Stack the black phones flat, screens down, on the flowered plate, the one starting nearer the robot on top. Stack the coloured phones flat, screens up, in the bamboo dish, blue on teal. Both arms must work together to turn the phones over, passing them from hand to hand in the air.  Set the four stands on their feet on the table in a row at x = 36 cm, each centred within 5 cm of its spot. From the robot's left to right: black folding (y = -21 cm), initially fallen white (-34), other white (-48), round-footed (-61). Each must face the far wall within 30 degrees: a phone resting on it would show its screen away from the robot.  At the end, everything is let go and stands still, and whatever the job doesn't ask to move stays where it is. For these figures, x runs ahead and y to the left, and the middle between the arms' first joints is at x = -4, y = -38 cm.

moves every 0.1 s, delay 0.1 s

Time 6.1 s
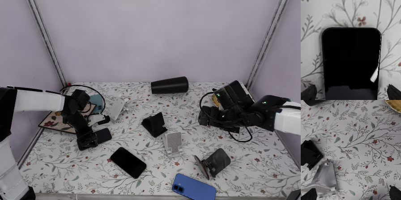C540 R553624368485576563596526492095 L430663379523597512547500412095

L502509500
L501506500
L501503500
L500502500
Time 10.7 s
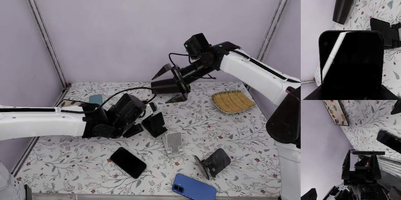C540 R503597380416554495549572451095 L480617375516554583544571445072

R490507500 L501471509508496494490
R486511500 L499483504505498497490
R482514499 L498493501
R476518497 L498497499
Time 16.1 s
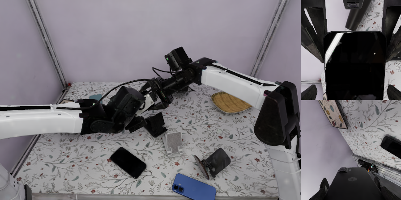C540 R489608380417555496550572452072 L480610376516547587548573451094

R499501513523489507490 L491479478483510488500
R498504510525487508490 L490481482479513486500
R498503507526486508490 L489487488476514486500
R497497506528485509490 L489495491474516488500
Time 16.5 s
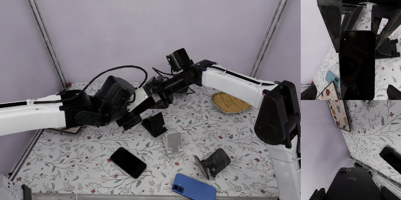C540 R489611383415553498551582473072 L477602373529555578552560438094

R497489505529485511490 L491500491473518488500
R497485504530485511490 L494500491473520487500
R497484502530485511490 L495499490473522487500
R496485501530485511490 L497497490474523486500
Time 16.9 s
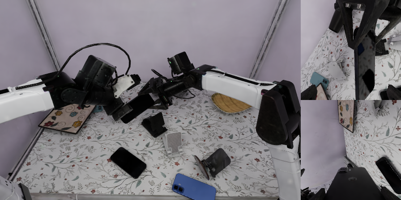C540 R488611384412547499547588499072 L471600377543567561551538423094

R496487500530485511490 L499499490474524486500
R496488500529485510490 L501506490473524487500
R497488500529485510490 L501513490471525488500
R497487500530485510490 L501514489471525487500
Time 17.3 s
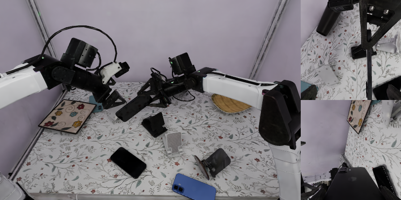C540 R487609384409542499541588523072 L468597381557569544545519413094

R498489499529485510490 L501512487471525486500
R498490498529485510490 L500510486472524484500
R498489498529485510490 L501511484472524484500
R498489498530485510490 L500512482471523483500
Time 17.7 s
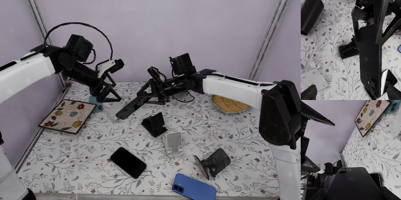C540 R486608384407537496530582549072 L465601386569570519532495405094

R498489498530485510490 L501513480471522482500
R499491497529486510490 L502513478470522482500
R499494497528486510490 L504507476476517485500
R499496497528486509490 L505499475482512487500
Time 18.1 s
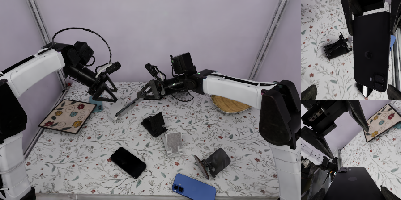C540 R485605383405531493517568571072 L464607388576564493515472405094

R499495498528485509490 L506493474488508490500
R498496499529485509490 L506487477491505491500
R499497501521489507490 L506489481492504492500
R498499503514493506490 L507490483492503493500
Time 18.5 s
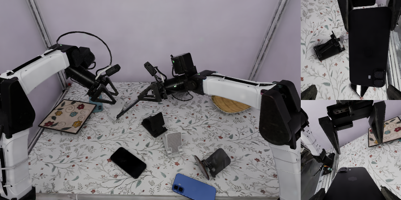C540 R485603380405527487502548588072 L464608385579560484507465407094

R498500505508496504490 L506492486493502494500
R498501506505497503490 L506495489495501495500
R498502506503498502490 L506498492497501497500
R498502506502498502490 L507500493498501498500
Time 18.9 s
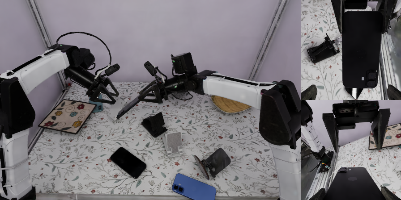C540 R485602380404526486498542591072 L464607383581556480505461408094

R498503506 L509502493
R498505505 L511504493
R498507503 L516507492
R499505501 L519507492
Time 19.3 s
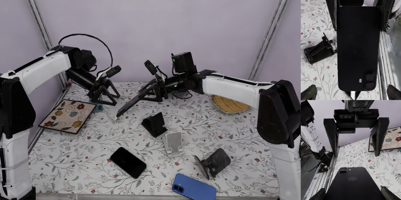C540 R485603382404524486497541591072 L466609382580556478504459409094

L516504494
R499498499 L516501495
R500497499 L514500497501498498500
R500498499 L514501497
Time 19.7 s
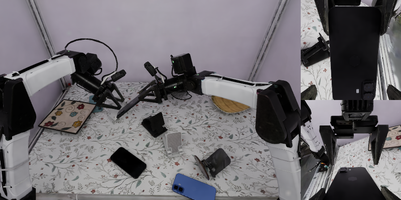C540 R484603382404524485497541591072 L470612380580556478503459409094

R500498499 L514502496
L513501497
L512501497
L511501497
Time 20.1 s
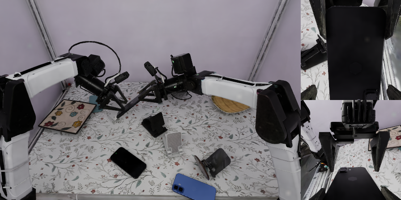C540 R484603382404524485497541591072 L473614380580555478503458409094

L510500496
L508499497
L506497497
L504496498
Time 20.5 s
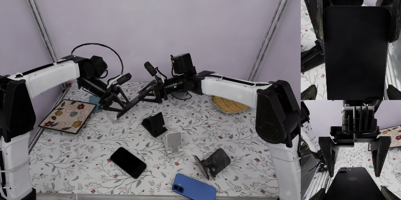C540 R484603382404524485497541591072 L475615379581555478503459409094

L503497497
L503497497
L503497497
L503497497
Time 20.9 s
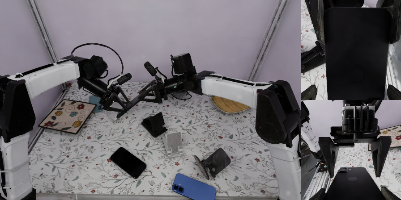C540 R484603382404524485497541591072 L475615379581555478504459409094

L502498499
hold
hold
L499502500
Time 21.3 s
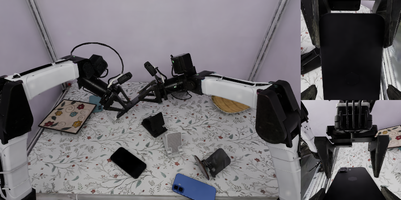C540 R484603382404524485497541591072 L476613379581554479504459409094

L499502500
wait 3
L500503499
L501505498501501502500
L501505499
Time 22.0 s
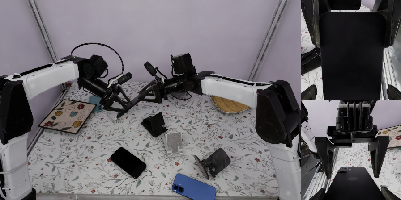C540 R484603382404524485497541591072 L476614378581555479504459409094

L501502500
hold
hold
L500501501501500501460
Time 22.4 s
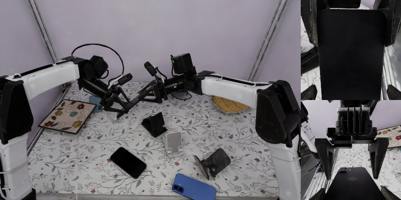C540 R484603382404524485497541591072 L476614378581555478504459409094

L500501501501500501460
L500501501501500501460
L500501501501500501460
L500501501501500501460
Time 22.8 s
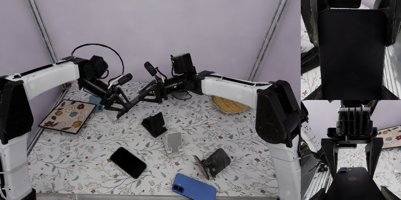C540 R484603382404524485497541591072 L476614378581555479504459409072

L500501501501500501460
R500499500500500500523
R500499500500500500523
R500499500500500500522
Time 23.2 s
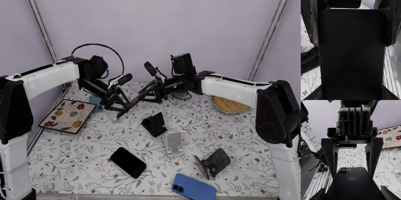C540 R484603382404524485496541591092 L476615378580557479505460409072

L501498500
R500505501 L501496499
R500508501 L501496499499501497490
R499508501 L501496499499501497490
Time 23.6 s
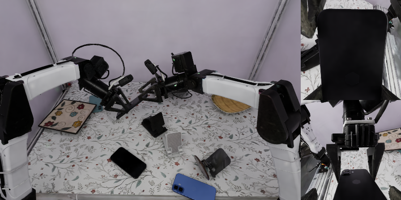C540 R484601382404523486496540592093 L476616378579558480506460408072

R509505502 L492499498499501497490
R520502504 L482501496499501497490
R533501505499501496500 L469505497498496501490
R543500504499503493500 L458509498497490504490
R543500500499503492500 L456506499498488506490
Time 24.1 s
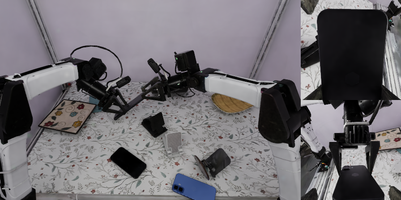C540 R491599384404524487498539592093 L470619378579558480508458410072

R530512485498503487500 L455503503500486508490
R516527473497504483500 L456504509501485511490
R507540468496505480500 L456510510500485512490
R499549467496507477500 L453515513498483514490
